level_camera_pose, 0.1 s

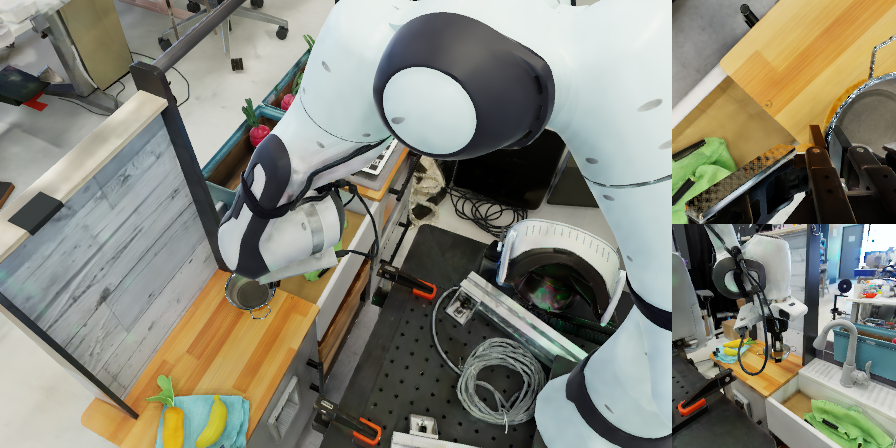R -123 831 496, -13 99 -6, -92 -14 -38, 7. Camera 915, 0 79 61, 100 0 0
R469708374487599494408486462007

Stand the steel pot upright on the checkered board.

R469708375487599494409486462000
